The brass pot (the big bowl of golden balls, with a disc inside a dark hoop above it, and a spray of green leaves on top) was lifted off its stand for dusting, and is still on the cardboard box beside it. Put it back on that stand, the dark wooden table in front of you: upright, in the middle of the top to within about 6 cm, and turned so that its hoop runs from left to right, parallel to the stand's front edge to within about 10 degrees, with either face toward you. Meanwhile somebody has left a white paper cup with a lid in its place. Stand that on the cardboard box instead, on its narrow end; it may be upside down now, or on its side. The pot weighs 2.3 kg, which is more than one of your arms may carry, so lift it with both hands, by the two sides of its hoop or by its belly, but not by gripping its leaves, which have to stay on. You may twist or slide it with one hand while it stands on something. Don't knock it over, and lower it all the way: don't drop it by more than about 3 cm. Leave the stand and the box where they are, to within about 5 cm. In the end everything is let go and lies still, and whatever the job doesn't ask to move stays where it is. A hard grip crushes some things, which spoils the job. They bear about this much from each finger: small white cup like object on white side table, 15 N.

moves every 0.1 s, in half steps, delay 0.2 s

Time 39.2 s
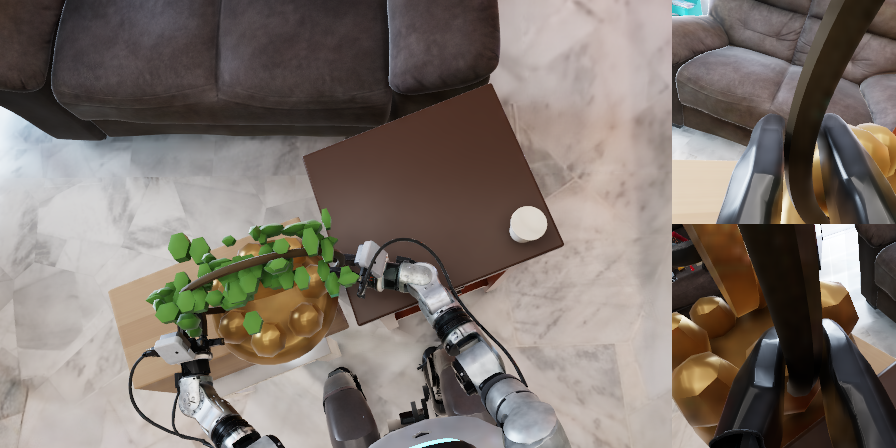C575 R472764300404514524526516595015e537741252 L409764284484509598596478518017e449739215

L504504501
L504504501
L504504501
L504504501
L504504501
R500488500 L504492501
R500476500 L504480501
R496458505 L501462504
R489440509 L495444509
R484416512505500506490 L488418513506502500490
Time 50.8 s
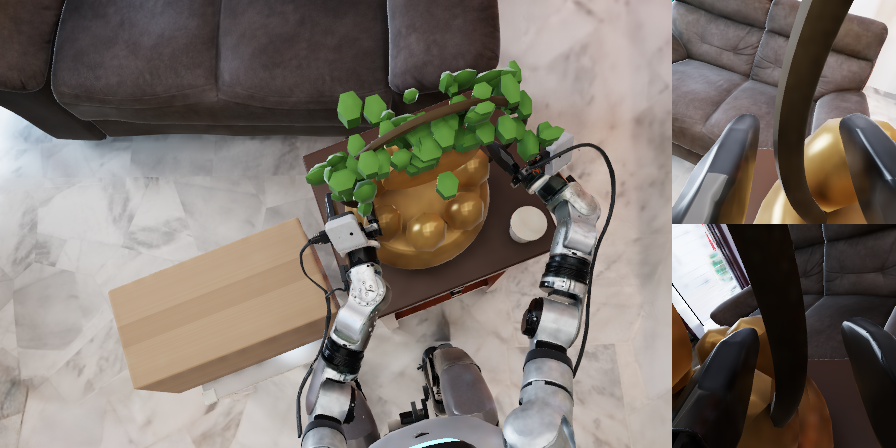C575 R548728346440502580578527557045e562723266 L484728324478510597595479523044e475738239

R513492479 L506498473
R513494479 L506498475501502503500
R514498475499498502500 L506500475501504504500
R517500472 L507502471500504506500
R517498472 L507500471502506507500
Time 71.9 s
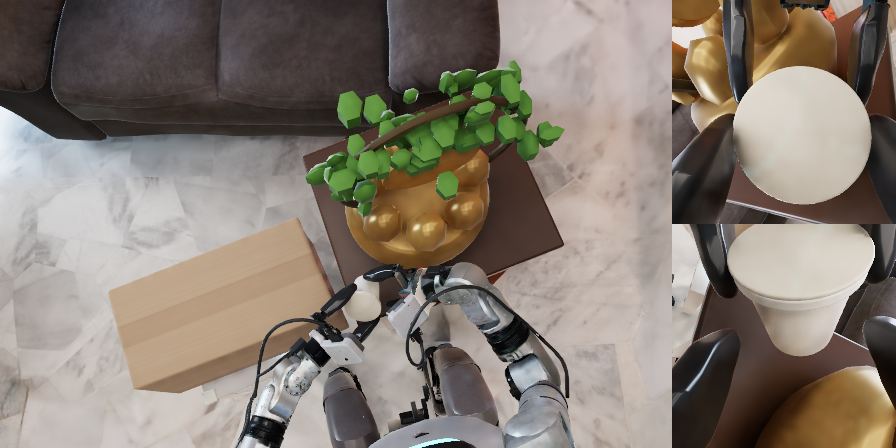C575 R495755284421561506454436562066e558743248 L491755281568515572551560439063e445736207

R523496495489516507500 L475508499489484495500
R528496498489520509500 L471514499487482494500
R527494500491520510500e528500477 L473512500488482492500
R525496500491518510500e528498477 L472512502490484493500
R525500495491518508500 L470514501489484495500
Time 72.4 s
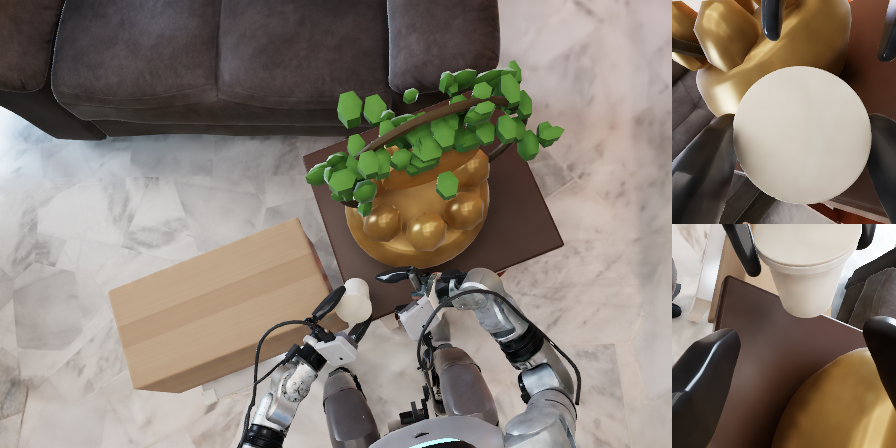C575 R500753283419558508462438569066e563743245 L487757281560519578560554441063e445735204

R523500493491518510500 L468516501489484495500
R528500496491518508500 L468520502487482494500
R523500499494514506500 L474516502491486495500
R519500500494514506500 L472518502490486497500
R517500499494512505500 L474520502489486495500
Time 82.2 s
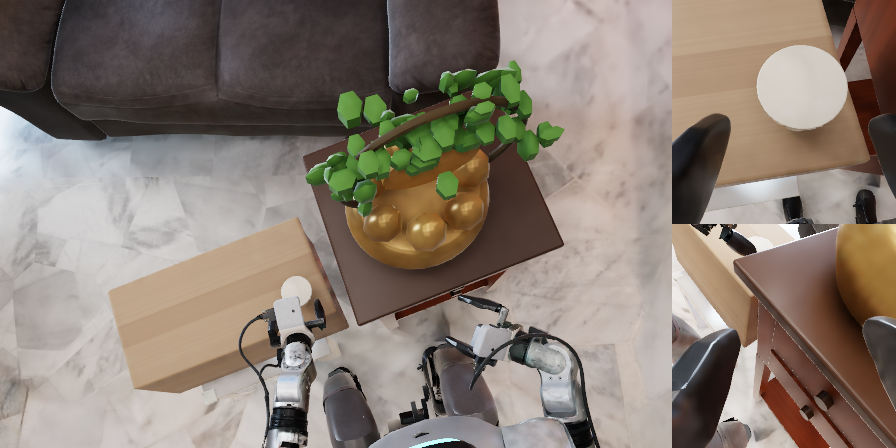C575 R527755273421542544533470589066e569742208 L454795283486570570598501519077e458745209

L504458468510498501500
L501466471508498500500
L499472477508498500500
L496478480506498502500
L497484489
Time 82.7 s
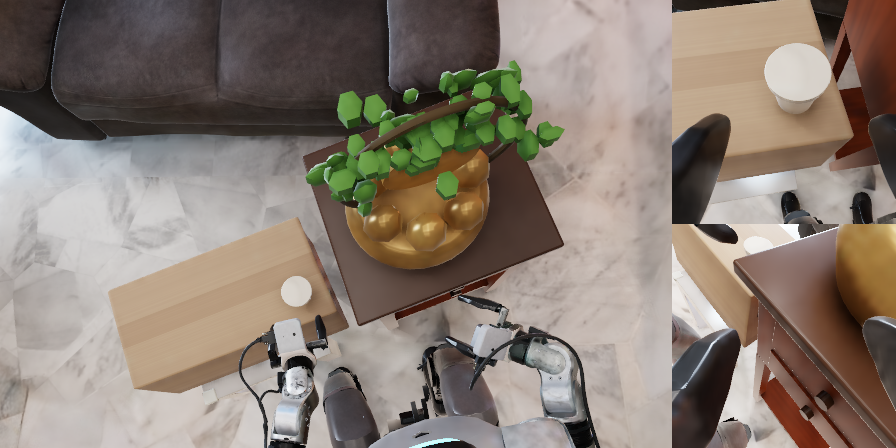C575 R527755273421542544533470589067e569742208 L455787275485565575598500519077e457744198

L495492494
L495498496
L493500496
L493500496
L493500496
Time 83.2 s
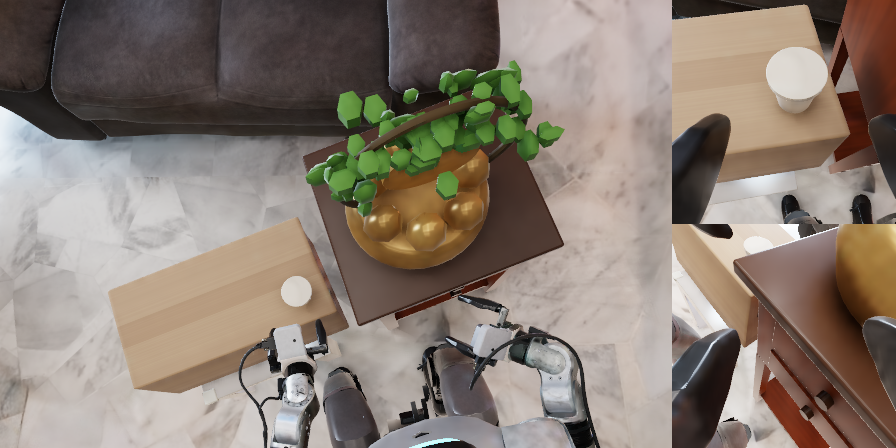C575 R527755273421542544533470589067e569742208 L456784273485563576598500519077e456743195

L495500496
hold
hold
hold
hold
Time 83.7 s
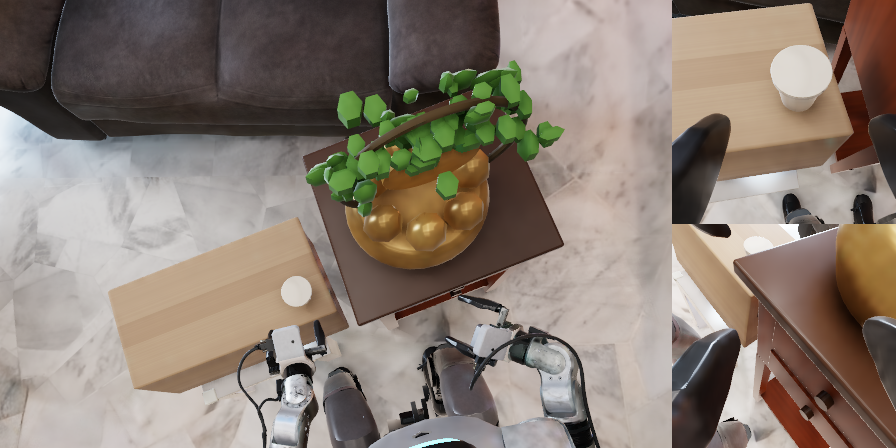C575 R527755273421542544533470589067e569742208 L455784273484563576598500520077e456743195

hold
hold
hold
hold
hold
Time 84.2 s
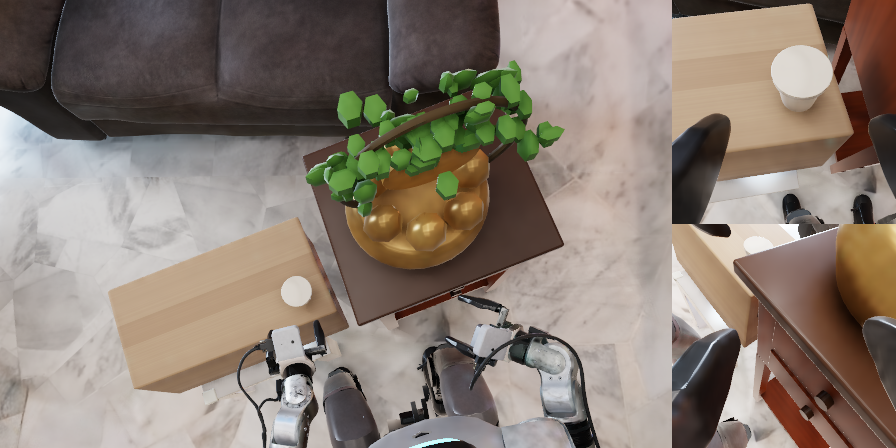C575 R527755273421542544533470589067e569742208 L455784273484563576598500520077e456743195

hold
hold
hold
hold
hold
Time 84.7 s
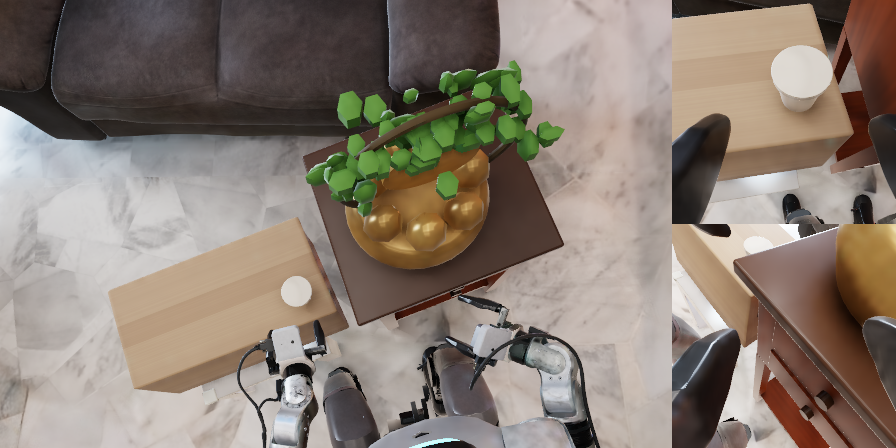C575 R527755273421542544533470589067e569742208 L455784273484563576598500520077e456743195

done
